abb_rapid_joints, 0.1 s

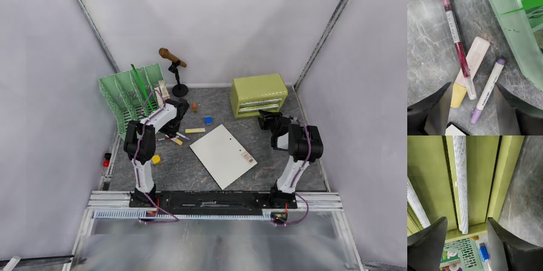R joints -8 111 37 58 -15 85, 465 -287 74, 95 14 -27, -27 -4 -96, 49. L joints -22 114 88 -70 -30 -103, 354 223 66, 11 49 -86, 98 -18 2, 48. Camera -165 7 948, 49 3 -87, 1 -100 -3
T_ROB_R: MoveAbsJ [-7.9,111.3,37.0,57.9,-15.0,85.1], vmax, fine, tool0;
T_ROB_R: g_MoveTo 49.2;
T_ROB_L: MoveAbsJ [-21.7,113.5,88.2,-70.0,-30.2,-103.5], vmax, fine, tool0;
T_ROB_L: g_MoveTo 48.4;

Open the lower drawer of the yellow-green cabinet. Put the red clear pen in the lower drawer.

T_ROB_R: g_MoveTo 49.9;
T_ROB_L: MoveAbsJ [-21.8,112.8,88.1,-71.4,-29.5,-103.4], vmax, fine, tool0;
T_ROB_L: g_MoveTo 49.4;
